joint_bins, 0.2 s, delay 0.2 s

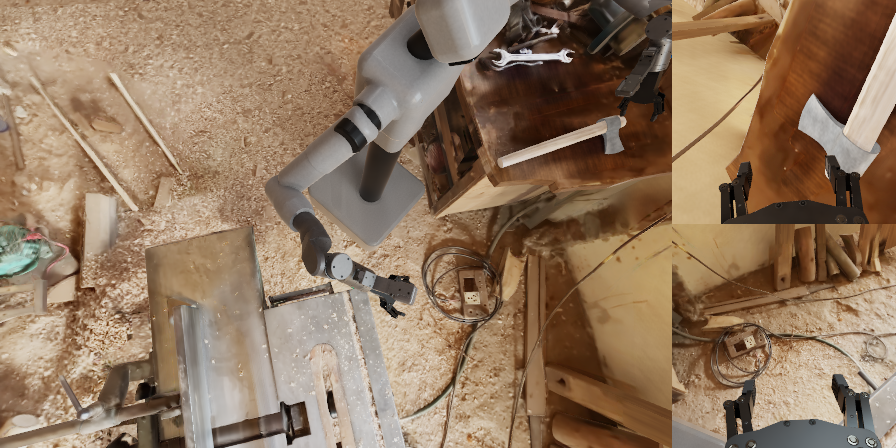R joints -27 43 58 -118 14 56 68, 361 -442 203, 76 27 -59, 36 -93 4, 72. L joints 48 115 -27 -67 -28 -26 -40, 562 473 173, 58 -28 -76, -77 11 -63, 72. Camera 223 -562 1079, -15 17 -97, 75 66 0

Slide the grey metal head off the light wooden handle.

128 128 128 128 128 128 128 255 140 141 127 147 146 102 142 255
